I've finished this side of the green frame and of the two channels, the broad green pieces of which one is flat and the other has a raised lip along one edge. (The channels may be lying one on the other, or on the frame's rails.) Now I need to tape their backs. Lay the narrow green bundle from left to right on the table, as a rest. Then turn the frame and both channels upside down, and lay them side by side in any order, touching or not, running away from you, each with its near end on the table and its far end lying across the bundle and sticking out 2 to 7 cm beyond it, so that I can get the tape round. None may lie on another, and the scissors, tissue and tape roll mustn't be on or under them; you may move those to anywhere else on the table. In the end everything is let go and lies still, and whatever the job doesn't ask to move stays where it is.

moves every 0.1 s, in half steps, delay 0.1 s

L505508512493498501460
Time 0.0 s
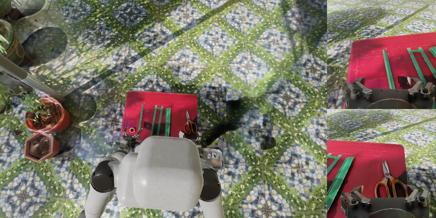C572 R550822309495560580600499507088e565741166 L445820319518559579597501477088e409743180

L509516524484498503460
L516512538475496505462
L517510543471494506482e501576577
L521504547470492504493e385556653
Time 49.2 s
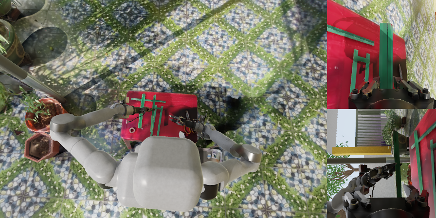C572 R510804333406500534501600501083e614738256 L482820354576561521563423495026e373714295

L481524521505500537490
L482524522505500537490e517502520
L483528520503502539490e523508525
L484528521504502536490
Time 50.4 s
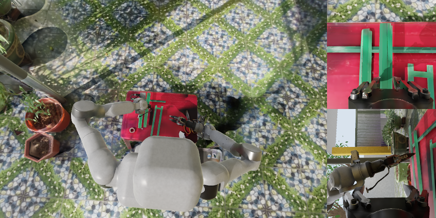C572 R510804332406500534501600500083e614737257 L468838366508596528599494491026e394717314

L495526504
L497526503501500504490
L496524498
Re500492510 L499520498
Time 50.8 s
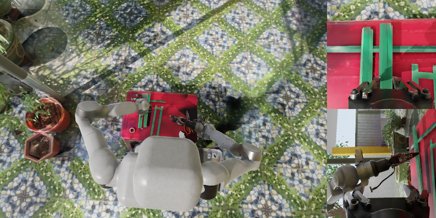C572 R510804333406500534501600501083e615736258 L468842367505596529600498491026e397720315

Re502492512 L497520497
L500518497
L502520496
L500518497
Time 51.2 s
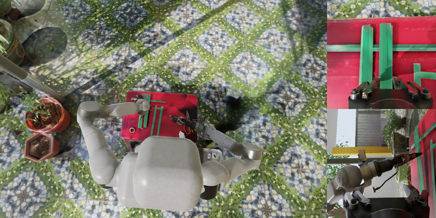C572 R510804333406500534501600501083e615736259 L467845367504596529600499491026e399721315

L500512497
L502506499
L502504499
L500504497
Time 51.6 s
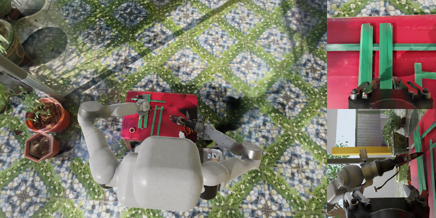C572 R510804333406500534501600500083e615736259 L467847367504596529600499491026e399722315

L500504497
L500504497
hold
hold
hold
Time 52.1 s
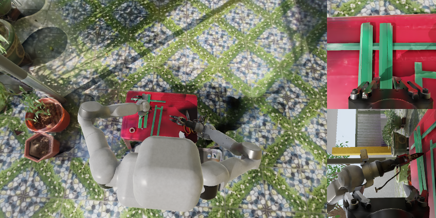C572 R510804333406500534501600501083e615735259 L467847367504596529600499491026e399722315

hold
R520500499 L500500500498500501521
R539500497 L500500500498500501521
R550502495 L500482500500500500518
R550502495 L502464499500500500506
R529502497 L508444488
